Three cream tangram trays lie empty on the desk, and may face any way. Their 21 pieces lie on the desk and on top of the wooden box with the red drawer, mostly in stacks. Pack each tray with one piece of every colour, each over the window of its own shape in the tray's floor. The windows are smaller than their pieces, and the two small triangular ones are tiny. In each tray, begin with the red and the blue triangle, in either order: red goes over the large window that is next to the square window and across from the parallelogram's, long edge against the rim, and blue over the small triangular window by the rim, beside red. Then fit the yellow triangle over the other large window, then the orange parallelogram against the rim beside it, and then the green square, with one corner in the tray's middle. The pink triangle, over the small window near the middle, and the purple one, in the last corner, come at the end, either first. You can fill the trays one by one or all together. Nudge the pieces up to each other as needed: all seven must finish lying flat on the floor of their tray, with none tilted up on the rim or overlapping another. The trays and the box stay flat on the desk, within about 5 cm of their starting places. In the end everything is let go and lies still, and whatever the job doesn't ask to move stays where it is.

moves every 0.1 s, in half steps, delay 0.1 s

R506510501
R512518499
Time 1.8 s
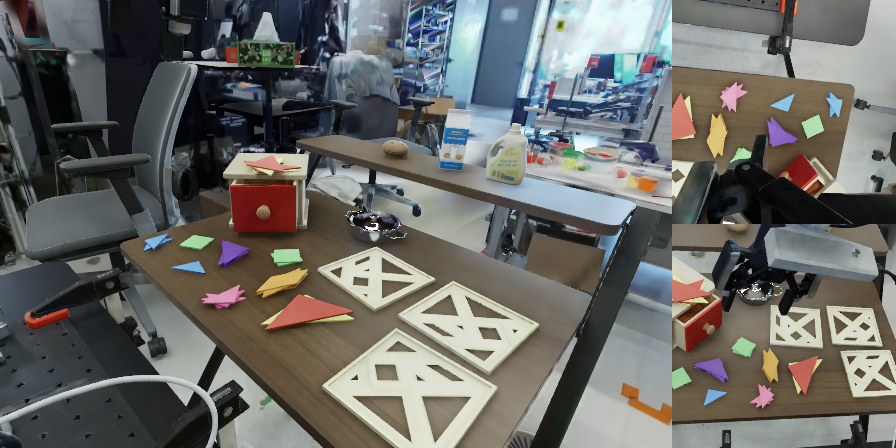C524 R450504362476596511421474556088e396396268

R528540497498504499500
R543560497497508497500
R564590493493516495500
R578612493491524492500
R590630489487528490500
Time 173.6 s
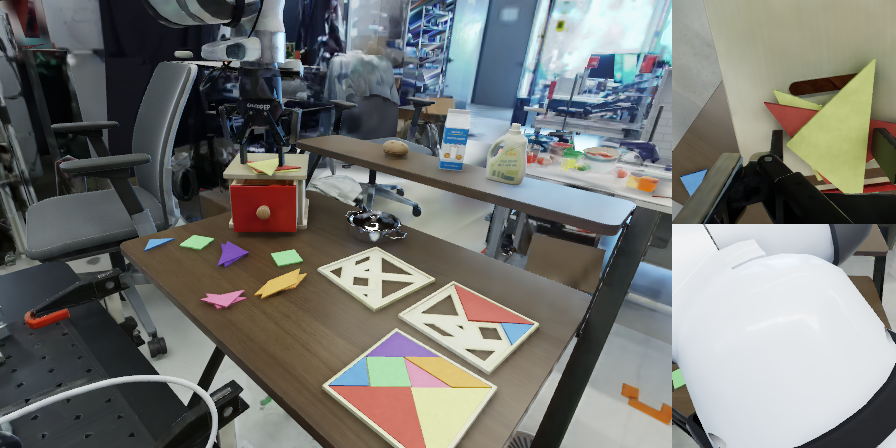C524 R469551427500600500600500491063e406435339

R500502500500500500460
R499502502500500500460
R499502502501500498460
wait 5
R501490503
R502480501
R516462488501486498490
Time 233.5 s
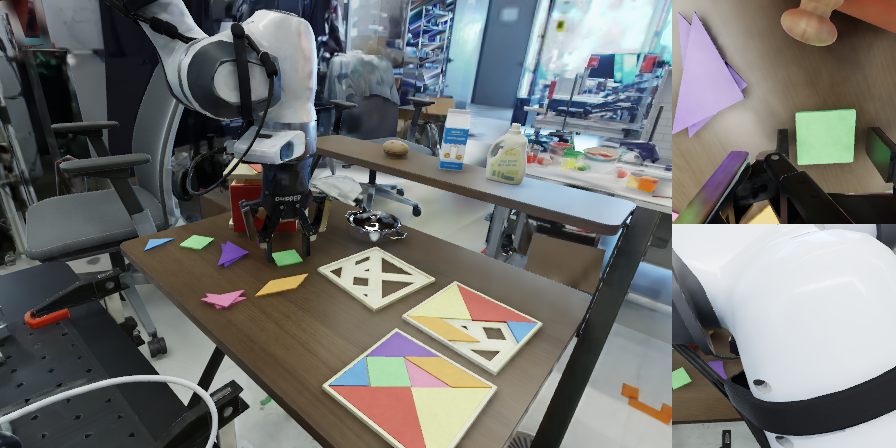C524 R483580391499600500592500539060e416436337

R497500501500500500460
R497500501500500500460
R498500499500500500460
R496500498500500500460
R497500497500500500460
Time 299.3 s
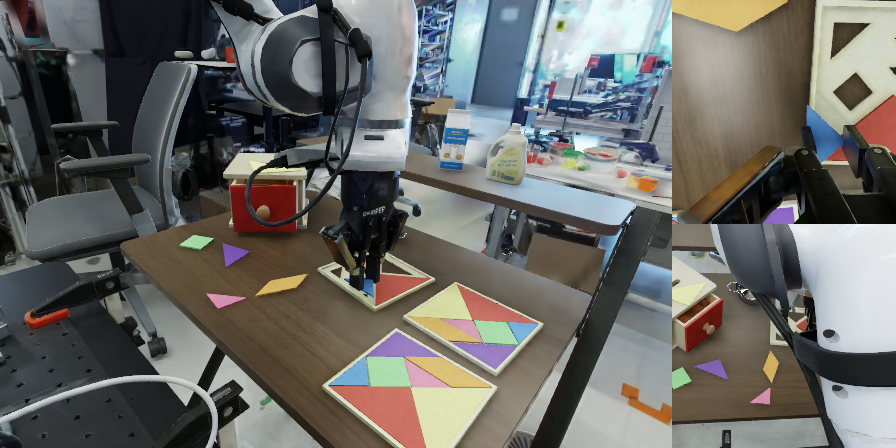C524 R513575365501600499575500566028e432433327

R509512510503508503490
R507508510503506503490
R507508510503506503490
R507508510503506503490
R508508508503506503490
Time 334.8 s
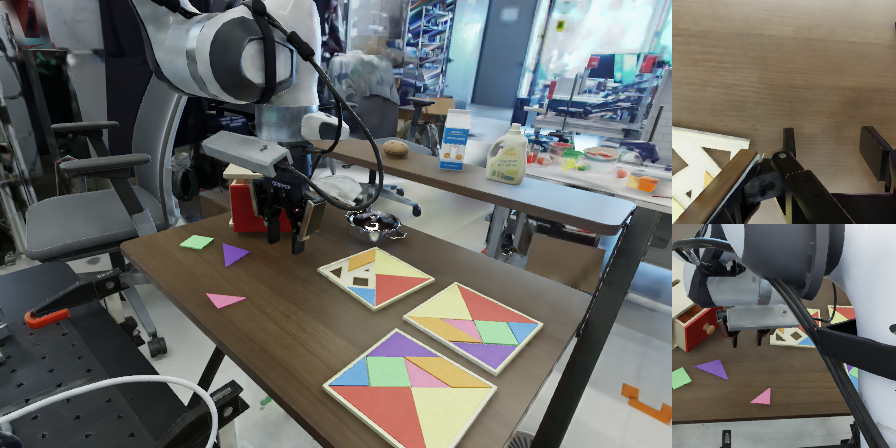C524 R480574388497600498421499562052e430428324

R333474516502468495500
R348476547504468495500
R376482563505470493500
R400490568505472493500
R431504557505476493500
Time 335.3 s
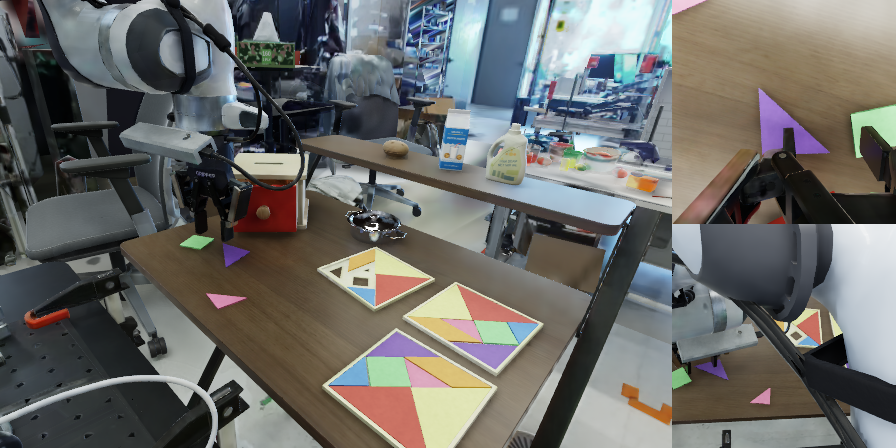C524 R451573396497600498410498543052e419423325

R455518548502480495500
R477526532502486496500
R490528518502490496500
R499520508502492496500
R499510506502494496500
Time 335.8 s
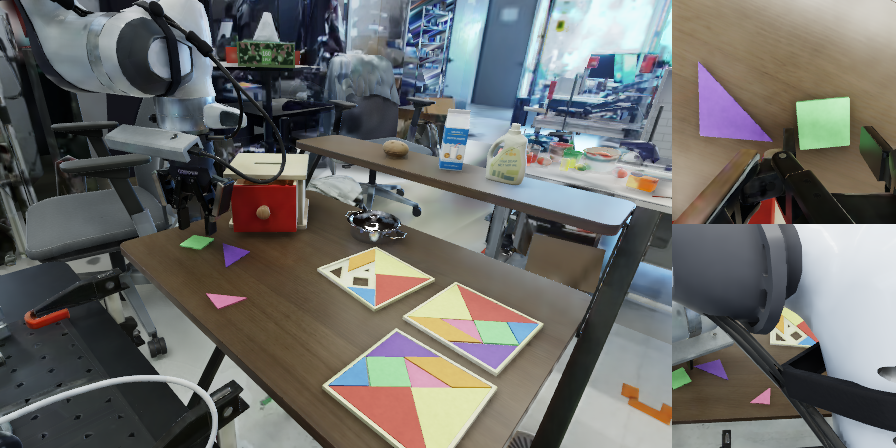C524 R444575402498600498406499534052e417425328

R499502506504496495500
R498498504504496495500
R498498504504496495500
R497498503504496495500
R497500501
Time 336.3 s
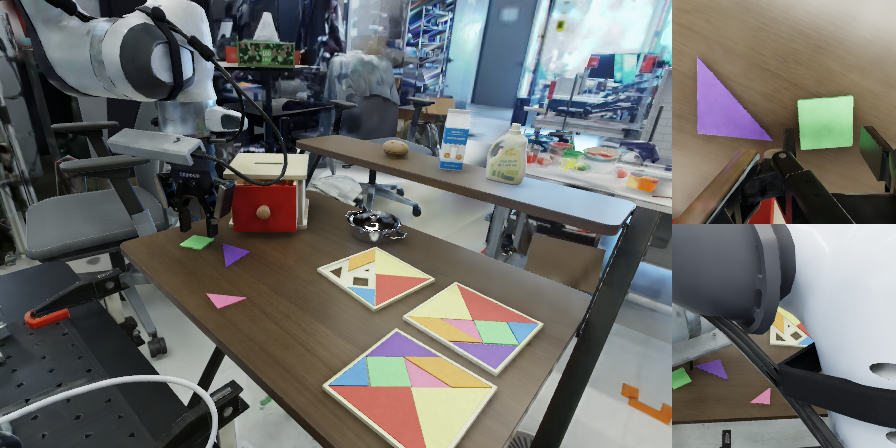C524 R444576403499600498405499532052e417427329

R495500498
R493502495
R494500493
R496500494
R497498497
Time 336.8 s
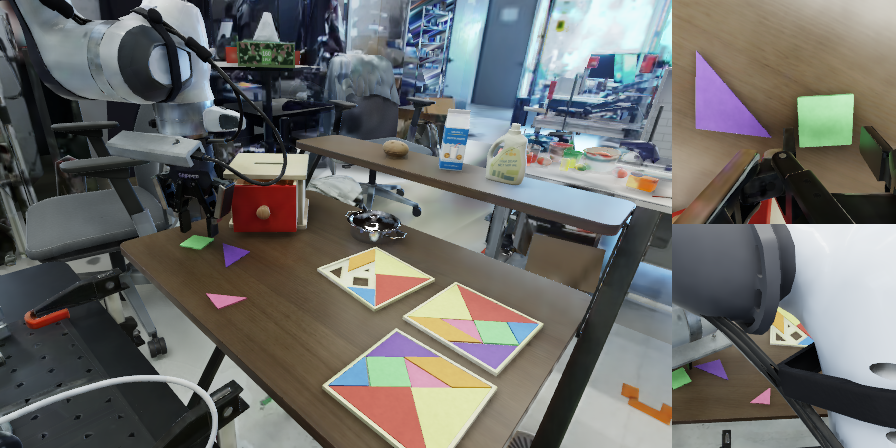C524 R444576403500600500405500531052e417427329

R498496499
R498494499
R498494499
R500494500
R501494498
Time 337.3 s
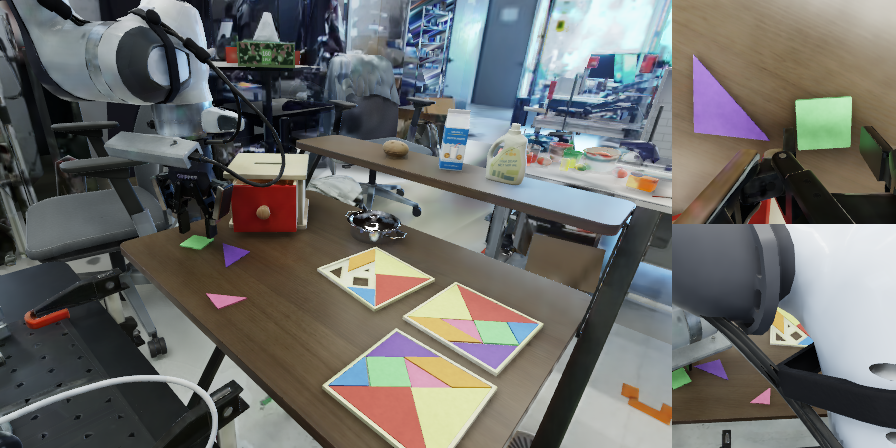C524 R443577403500600500405500532052e417426329

R501494498
R501496498
R502498496
R500498496
hold
hold
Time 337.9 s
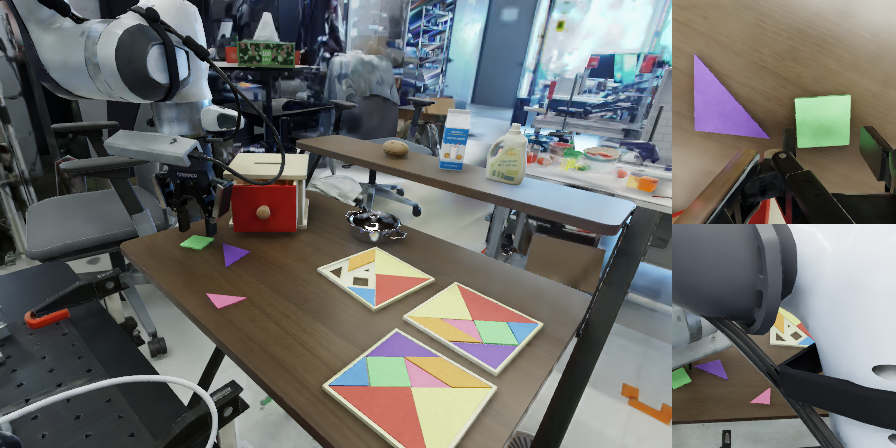C524 R443576403500600500405500532052e417426329

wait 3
R501508498497498501500
R500512496497494501500
R499516493497494501500
R499520493497490501500
R497524492500488500500
R500522496500490500500
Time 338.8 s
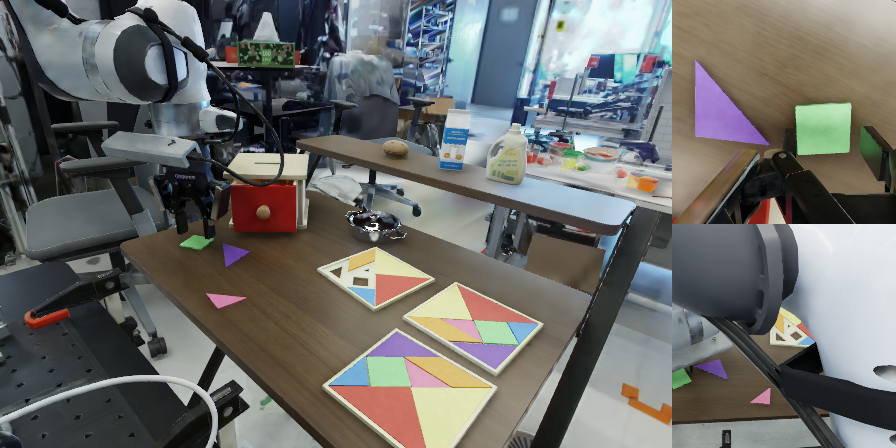C524 R443577402500600499405500530052e417426329

R500522500502492501500
R502522505502494501500
R503520508502494501500
R502520510
R504518511
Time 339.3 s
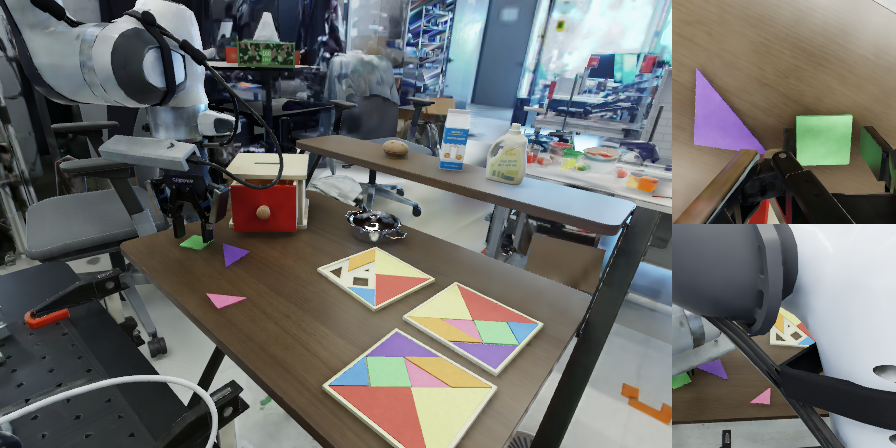C524 R442578400500600498404501528052e417426329

R504518511
R504518511
R504518511
R504516511
R504512511
R504506511
R504502511
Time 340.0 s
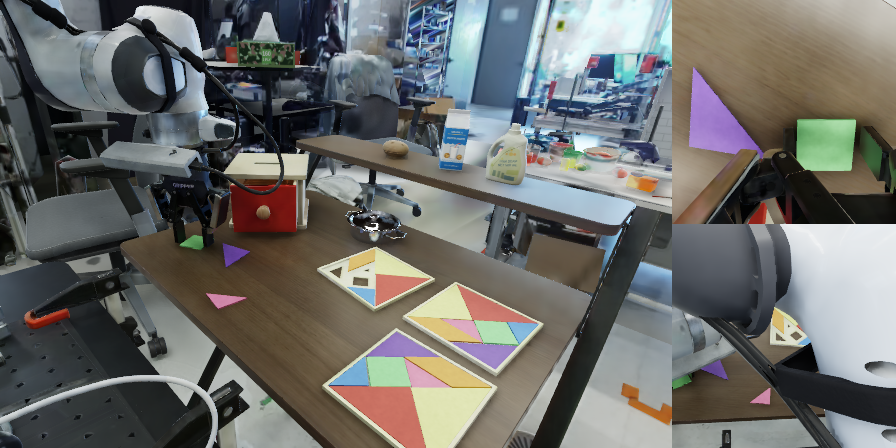C524 R442580400500600499403501526052e417427330

R501498507
R498498504
hold
hold
hold
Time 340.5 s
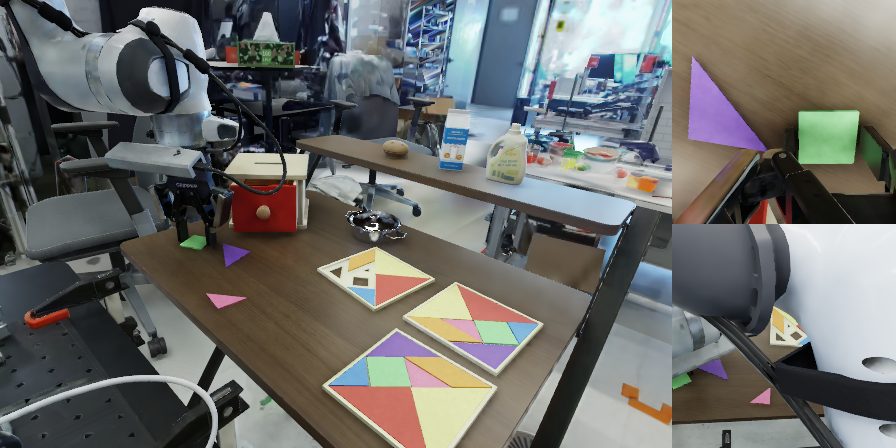C524 R443580402500600499403500526052e418428330

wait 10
R500500496500502500460
R499500497500502500460
R499500497500500500460
R502502496500500500460
R502502496500500500460
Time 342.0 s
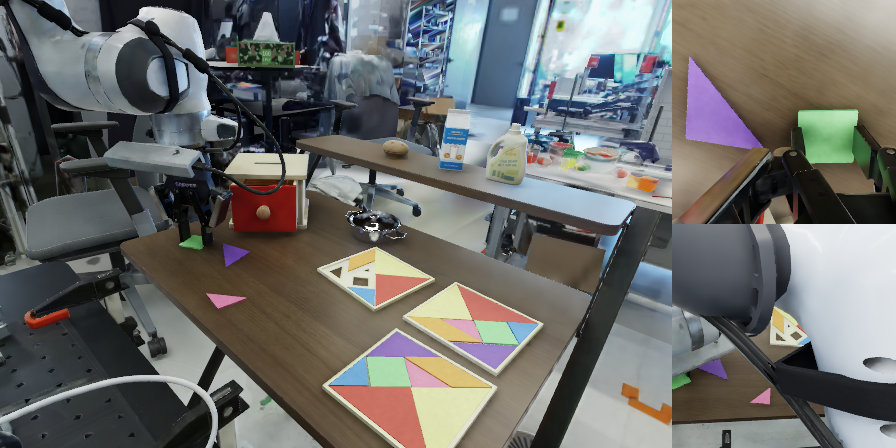C524 R443580402500600500403500526041e418428330

R502502496500500500460
R502502496
R502502496
R502502496
R502502496
R502502496
R502490496
R502480496
R513460486
R522440475500496500490
R550436450500494500490
R575440428500490500490
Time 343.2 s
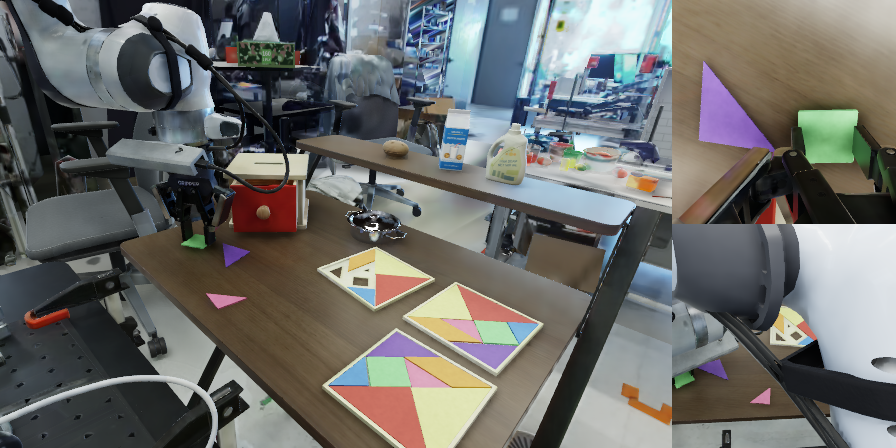C524 R445578400500600499404500526041e419427328

R601454413500488500490
R618466410500488500490
R630476424500488500490
R635480441501488498490
R638482460503486499490
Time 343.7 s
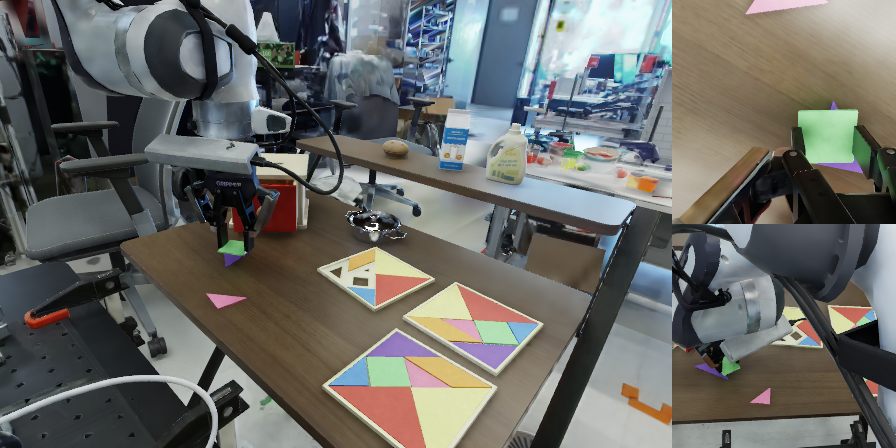C524 R467573385499600499402500522041e427422320

R642482475503486499490
R650484487500486500490
R656490494500486500490
R646500501500486500490
R634508504502486501490
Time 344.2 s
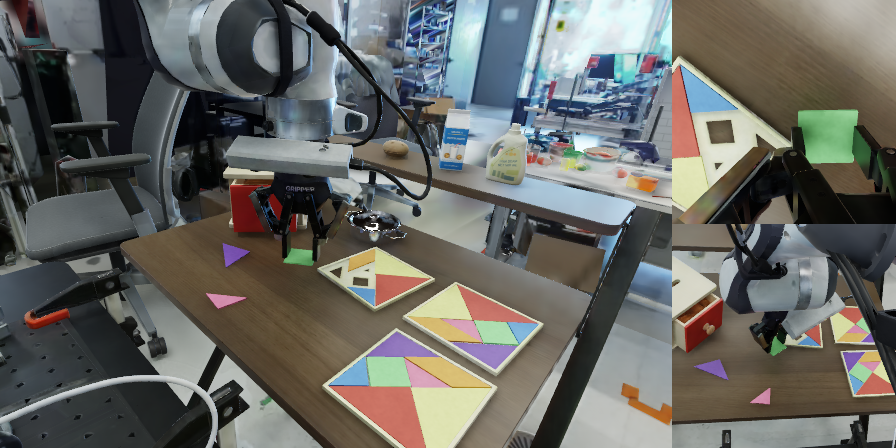C524 R494570374500600499401500516041e437424314

R609516511502488501490
R591520516502488501490
R562522523502490501490
R541522527502492501490
R523520528
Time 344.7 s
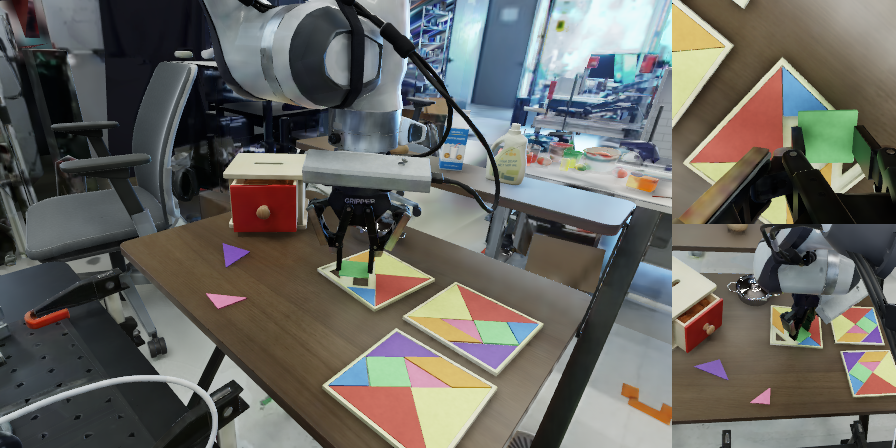C524 R511573371500600499401500510041e445430313

R514518528
R513514525
R514510523
R514506523
R514502523
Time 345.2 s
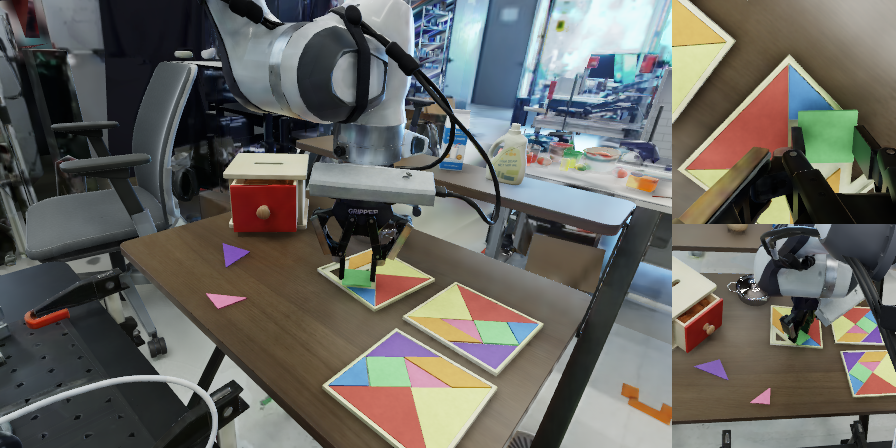C524 R512577372499600498400499509041e447433314

R514498523
R514496523
R515496522
R512498518
R508500512
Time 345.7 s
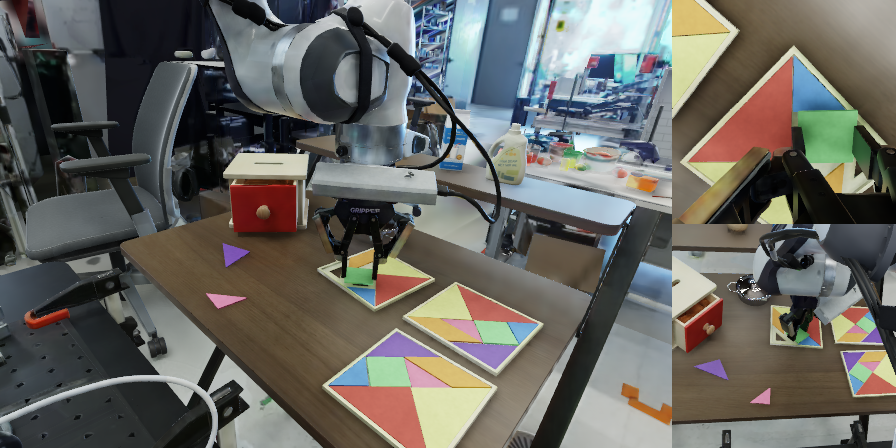C524 R513576373499600499400499509041e447434314

R502502505
hold
hold
hold
hold
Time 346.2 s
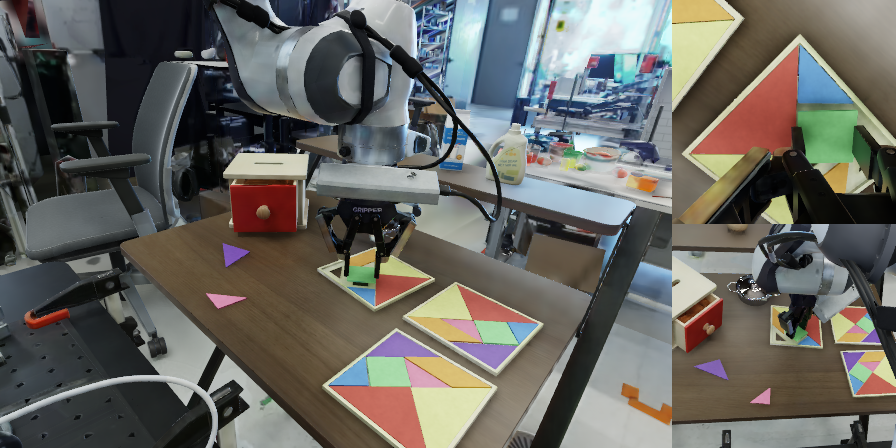C524 R513577375499600500400500508041e448435315

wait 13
R499502497500498500490
R499508497500496500490
R499510497
R499512497
R498512499
R498512499
R498512499
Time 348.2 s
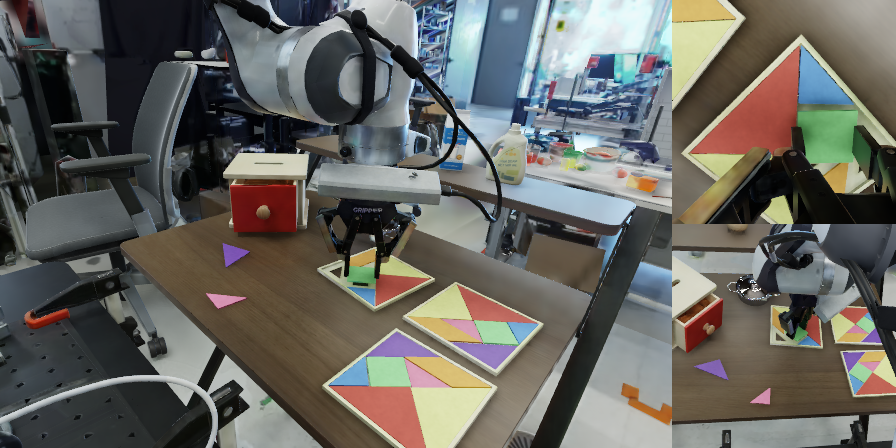C524 R513577375499600500400499507041e448435315

R499512497
R499512497
R499512497
R500508500
R502504501
R504502502
R505500502
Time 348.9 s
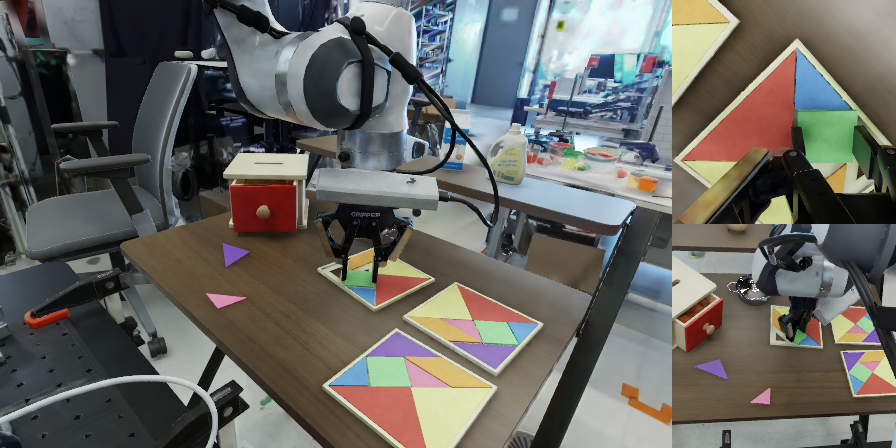C524 R513579374499600499400499506041e448436315

R505500502
R505500502
R505500502
R504500502
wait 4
R500500500500500500514
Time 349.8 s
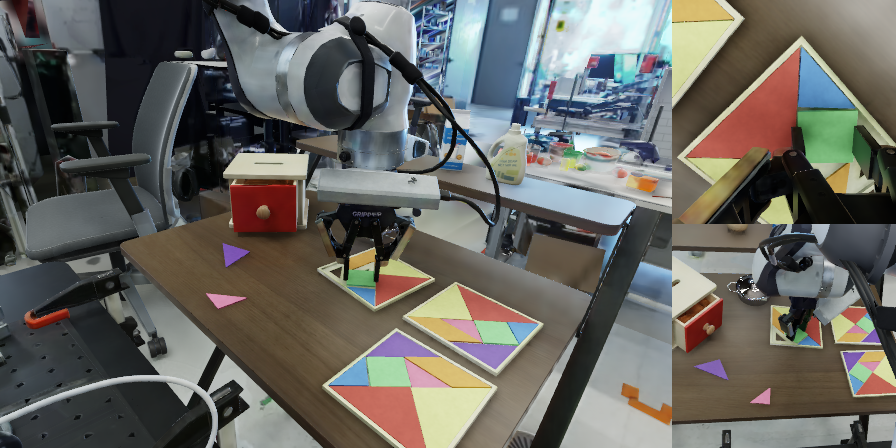C524 R513578374499600500400499506041e448436315

R500500500500500500507
R500500500500500500507
hold
hold
hold
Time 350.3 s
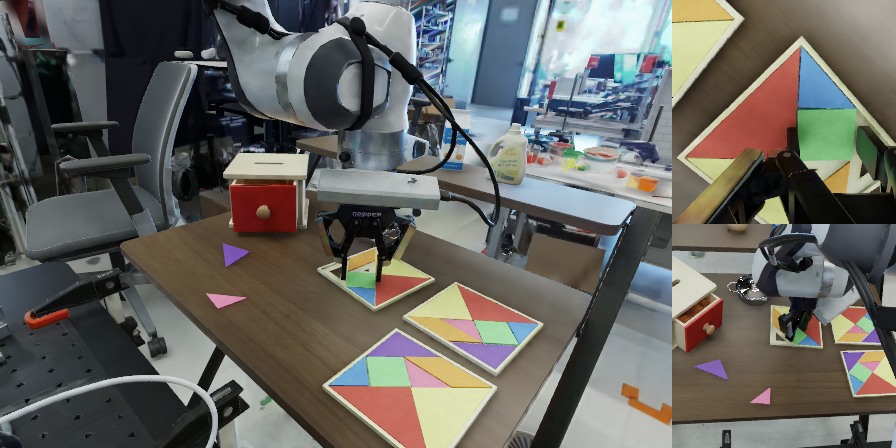C524 R513578374499600500400499506047e448436315

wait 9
R500500504499504493500
R499498508498510484500
R497500507498510486500
R492500503498508490500
R492502499498504495500
R498502495497504497500
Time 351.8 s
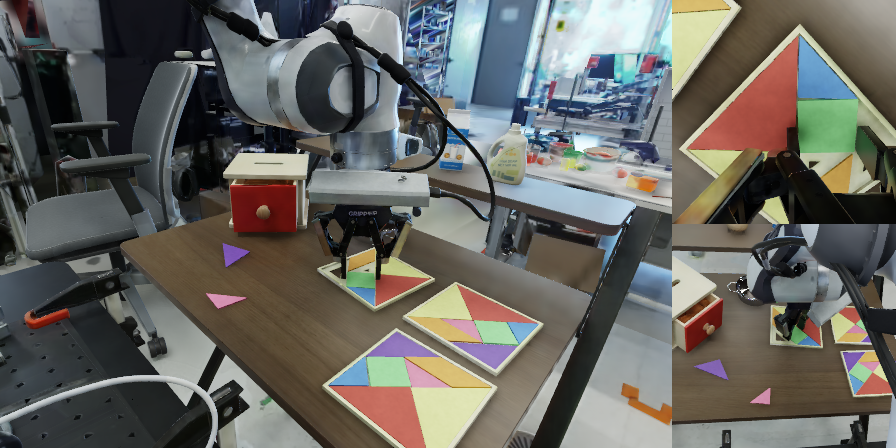C524 R513579376505600500400504508047e447436317

R500502491497504497500
R499502493
R498500495
R498500495
R498500495
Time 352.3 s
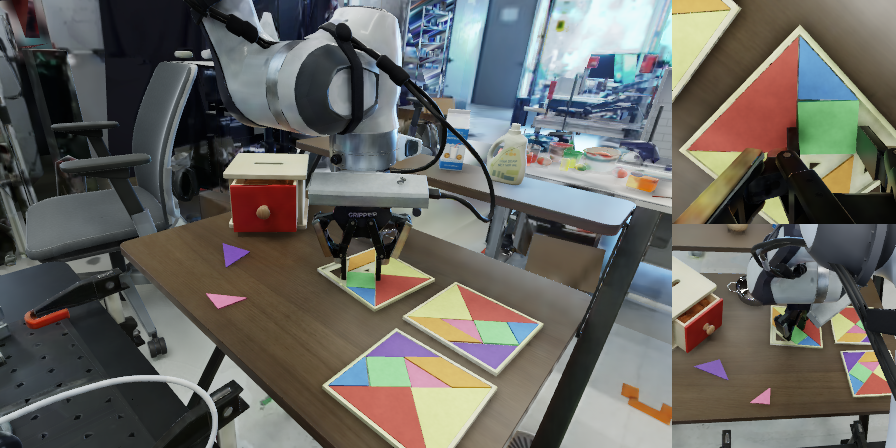C524 R513579376505600500401505509047e447436317

R495500496
R495500496
R495500496
R495500496
R495500496
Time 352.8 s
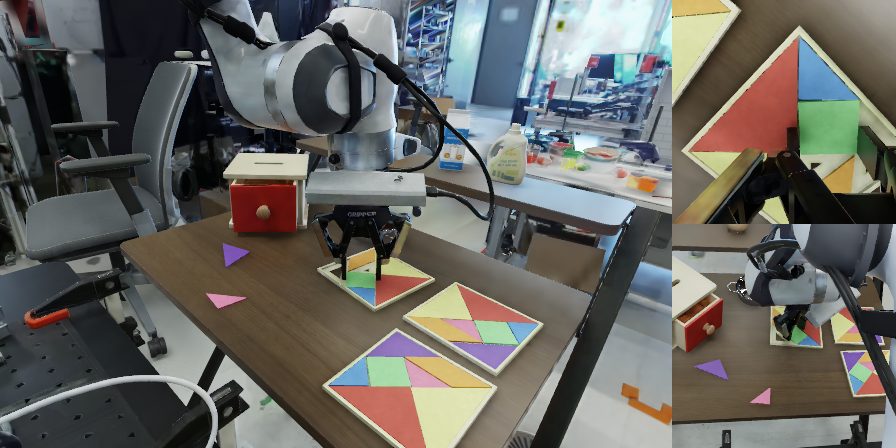C524 R514579376506600499401506510048e446436318

R495500496
R498500495
R502500495
R504500495
R507500494
R507500494
R507500494
R507500494
R507500494
R507500494
R506500496
R503500497
hold
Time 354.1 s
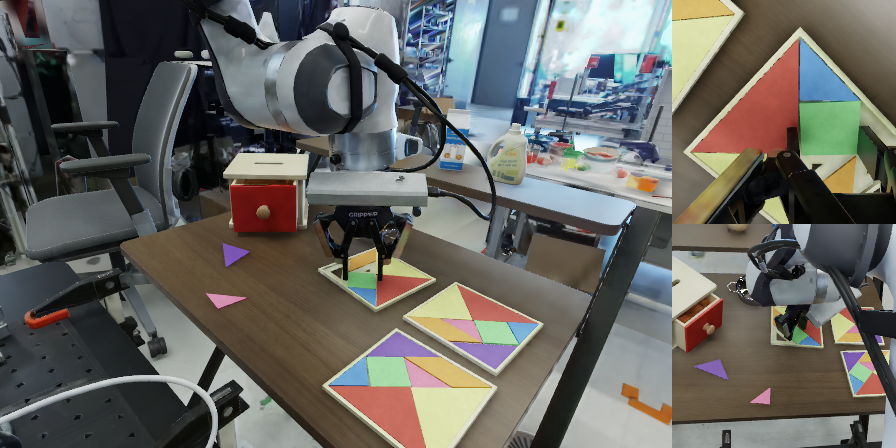C524 R514579376507600499401507510048e446436318

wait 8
R495498502
R490498502
R489496506
R489496510
R489496519
R491496526
R494496528
R501498529
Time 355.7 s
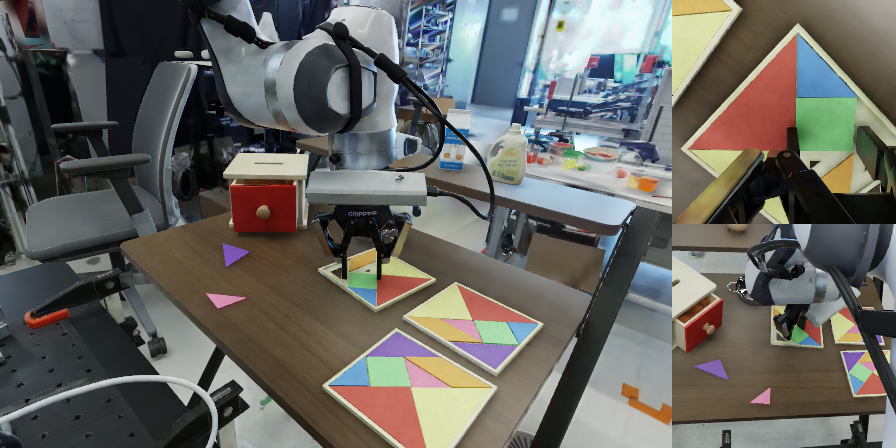C524 R514579377506600499401506510048e446436318

R503500528
R502502529
R500502524
R499502522
R500502520
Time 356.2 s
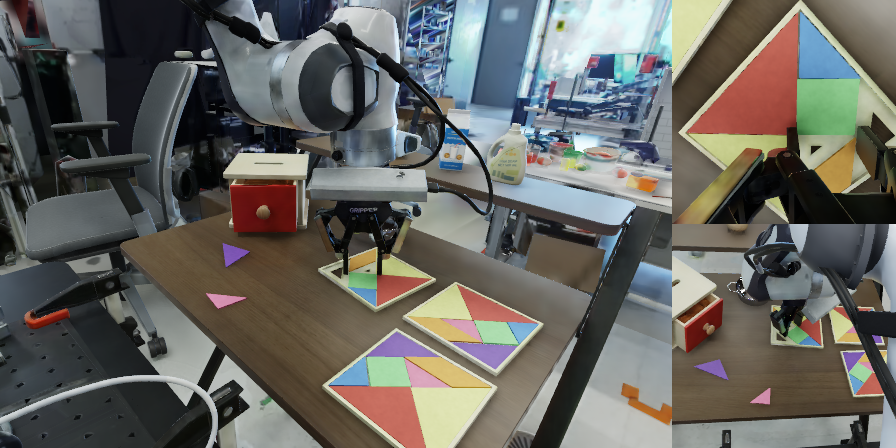C524 R514579380506600500401506509048e446438319

R500500515
R499500513
R497500512
R497500512
R497500512
R498500510
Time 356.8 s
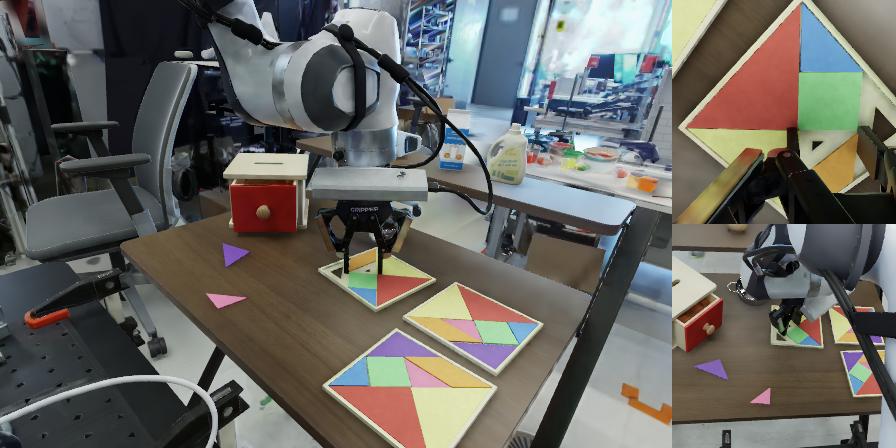C524 R515579381506600499401506509048e446438319

R498500505
hold
R503500497
R504500495
R503500497
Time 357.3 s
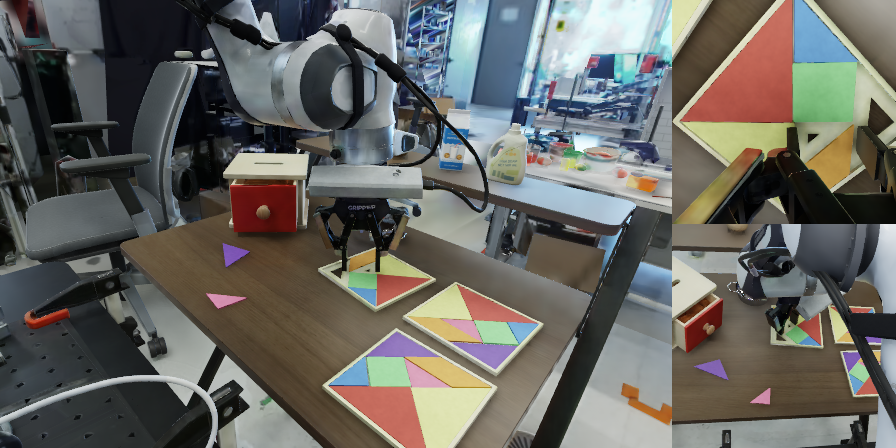C524 R514579382506600499401506510048e446439320

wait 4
R502500501
R503500503
R505500504
R508500506
R507500505
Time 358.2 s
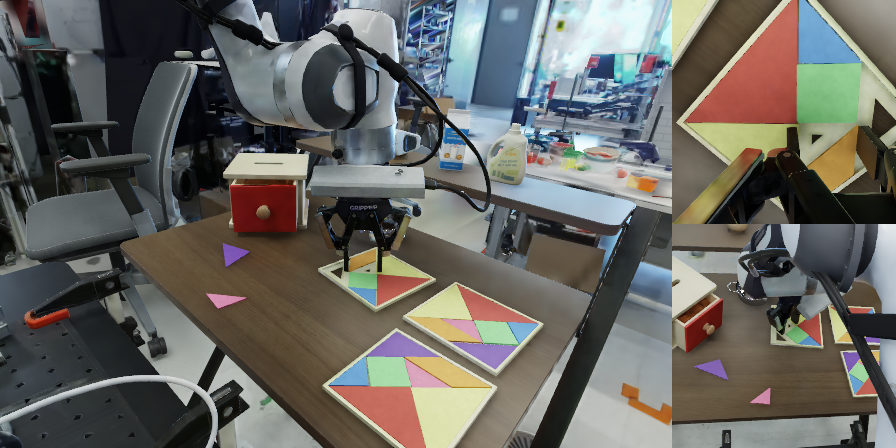C524 R515579382506600499401506510048e446439320

R507500505
R505500504
hold
hold
hold
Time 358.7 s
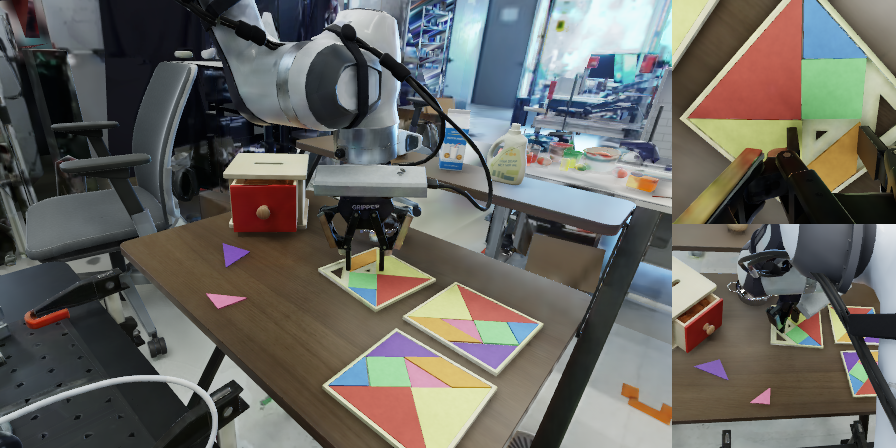C524 R516579383506600499401506510048e446440321

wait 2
R498498499
R496494500
R496488500
R496482500
R494472499
R492462499
R471454502499496502513
R448448503499492502513
R409454508498482504510
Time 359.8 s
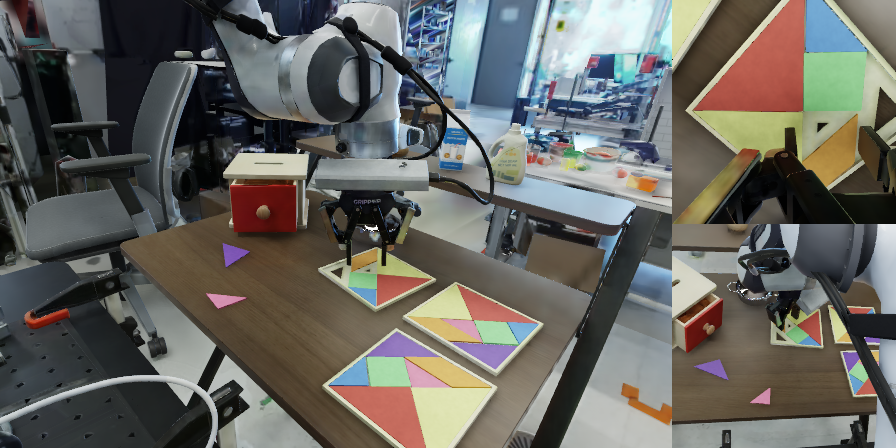C524 R516577384506600499401507510055e445438321

R378462505498476505500
R352470503499470506500
R342474501499468506500
R341476500500466504500
R344476501504466502500
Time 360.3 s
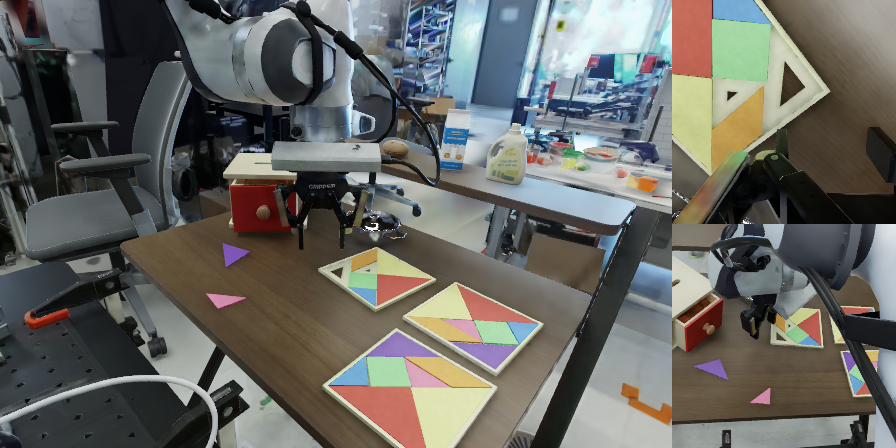C524 R495574389502600497400502496061e439432321

R354478499504466502500
R361480498504466502500
R382486494504468500500
R402492494504472500500
R431500489505478498500
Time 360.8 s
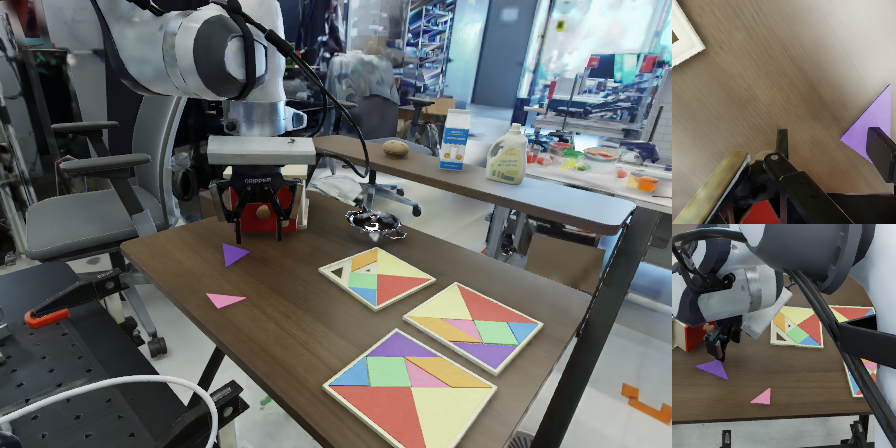C524 R470574393499600497402499479061e432427322

R455504489505484498500
R475510487505488498500
R485514489507490499500
R490518493507492499500
R492520494507494499500
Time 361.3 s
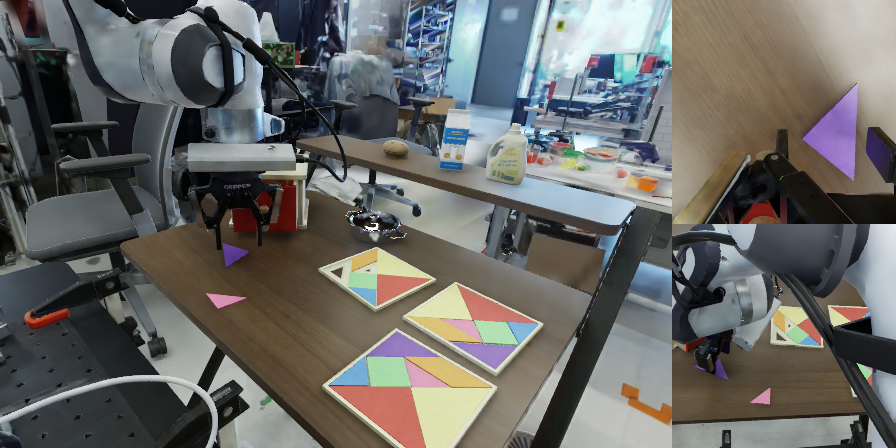C524 R464577392499600497404498473061e430427323

R493516495505494498500
R495512496505494498500
R496506498505494498500
R498500499506494496500
R498498499506494496500
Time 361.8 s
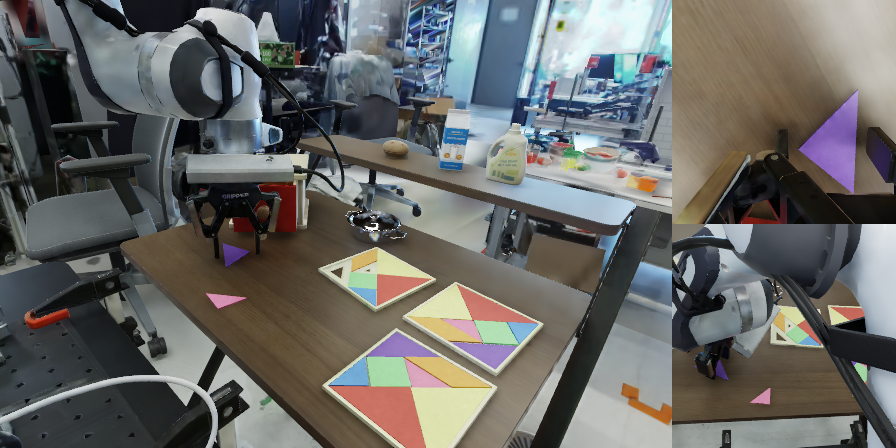C524 R463580392499600497404498472061e431428324

R498496499506494496500
R498496499505496498500
R498496499505496498500
R497498497505496498500
R496498494
